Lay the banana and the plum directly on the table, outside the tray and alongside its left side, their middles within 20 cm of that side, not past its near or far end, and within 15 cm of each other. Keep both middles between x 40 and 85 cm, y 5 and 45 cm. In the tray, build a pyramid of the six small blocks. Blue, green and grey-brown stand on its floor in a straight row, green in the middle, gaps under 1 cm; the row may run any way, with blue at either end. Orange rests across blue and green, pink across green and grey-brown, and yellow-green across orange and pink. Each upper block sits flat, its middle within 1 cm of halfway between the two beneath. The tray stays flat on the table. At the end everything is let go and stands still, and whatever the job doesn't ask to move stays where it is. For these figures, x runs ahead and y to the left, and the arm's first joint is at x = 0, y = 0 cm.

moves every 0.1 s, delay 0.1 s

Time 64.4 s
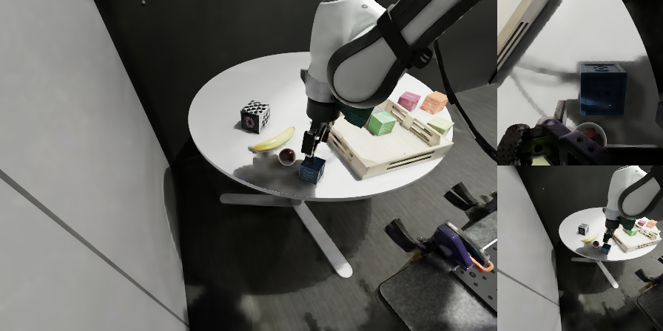C546 R535612364500600500441500419085e600471305

hold
R501498500
R502498499
R502498499
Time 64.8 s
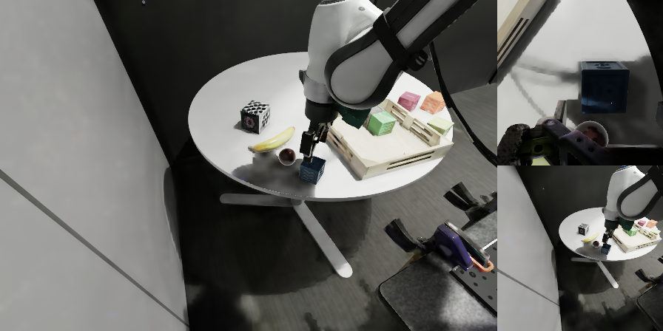C546 R534612365500600500441500419085e600471306

R502498499
R502498499
R502498498
R502498498
R502498498
R502498498
R502498498
R502499498
R502499498
R502500498
R502500498
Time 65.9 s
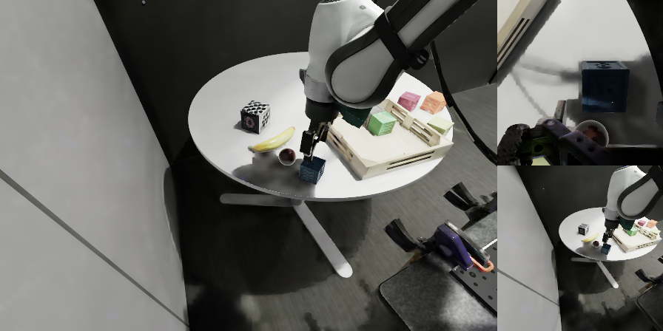C546 R535612365500600500441500419085e600471306

hold
hold
hold
hold
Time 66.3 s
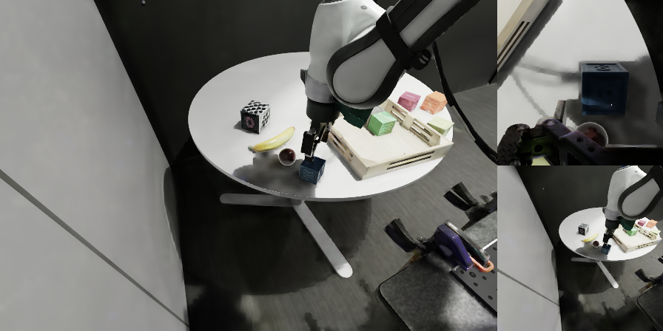C546 R535612364500600500441500419085e600471306

hold
R497508502
R496517504
R495532504
R494546505
R496549504500499501500
R497547503
